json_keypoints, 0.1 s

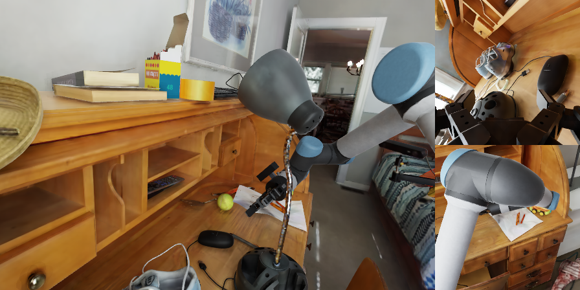R 587 -170 285, 30 92 -23, 54 -37 -75, 85. Camera 459 477 645, 38 -89 -26, -91 -41 10
{"arm": {"points": [550.6, -281.4, 313.0, 558.3, -151.2, 324.7, 615.2, -189.6, 245.7]}}

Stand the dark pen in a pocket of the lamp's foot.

{"arm": {"points": [544.0, -290.6, 326.5, 591.3, -168.6, 332.3, 609.4, -216.3, 240.8]}}
